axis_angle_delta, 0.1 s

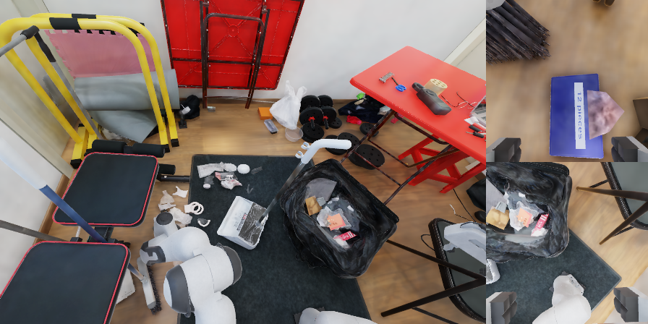R 152 -472 694, 0 0 -100, -76 -64 0, 78. L 498 472 49, -6 21 -98, 96 26 0, 69. Camera 177 237 1203, 56 -21 -80, -17 -98 13

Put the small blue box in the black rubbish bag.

right rotation: 0.11 0.40 -0.91 0.1
left position: 0.8 1.1 -3.1; rotation: 0.61 -0.52 -0.60 0.9; gripper: 7.2
